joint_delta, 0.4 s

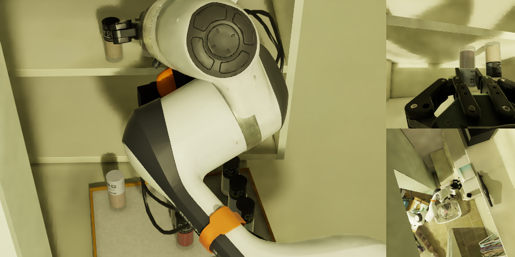R joints 30 61 98 -46 -93 128 20, 794 -418 1062, 82 -38 -42, 43 90 1, 27. Camera 169 65 1504, 57 -52 -63, -68 -74 -1

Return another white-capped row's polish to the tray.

R315460569272507475600474
